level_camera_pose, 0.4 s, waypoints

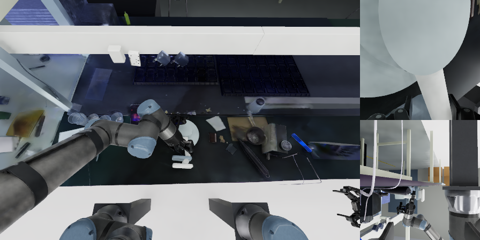R 673 698 -62, -96 19 22, -22 1 -97, 88. L 39 686 145, 48 81 -33, 82 -55 -15, 49. Camera 746, 1 91 42, 100 -1 0
R668674234404519522478501403088 L510671286548581467582445485049

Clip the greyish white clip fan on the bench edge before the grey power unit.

L510669287549581467582445485008
